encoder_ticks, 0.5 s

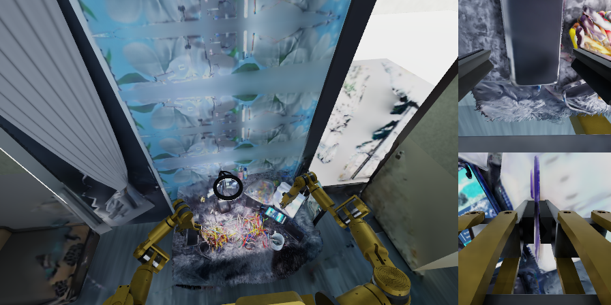R joints -27 62 48 -42 49 85 -4, 617 -334 24, 14 6 -99, 38 -93 0, 5. L joints 28 73 -40 -76 -53 111 -56, 476 314 61, 0 1 -100, -4 -100 -1, 88. Camera -58 78 1318, 70 -4 -71, -9 -99 -3
1745,2753,2591,1566,2602,3016,2003,5,2367,2880,1592,1186,1443,3311,1413,88

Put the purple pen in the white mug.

1742,2699,2611,1507,2671,3043,1990,0,2367,2880,1592,1186,1443,3311,1413,87
